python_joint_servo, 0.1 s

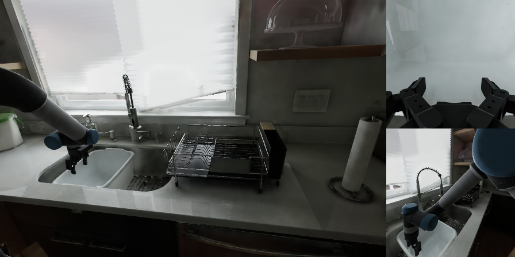R joints -144 -46 95 -139 -84 100, 444 512 185, -4 9 -99, -90 -43 0, 85. Camera 92 -604 792, 73 56 -38, 59 -81 -5
arm.servo_j([-2.521, -0.810, 1.653, -2.435, -1.471, 1.749])
arm.gripper.move(0.085)

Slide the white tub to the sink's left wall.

arm.servo_j([-2.490, -0.798, 1.628, -2.426, -1.469, 1.776])
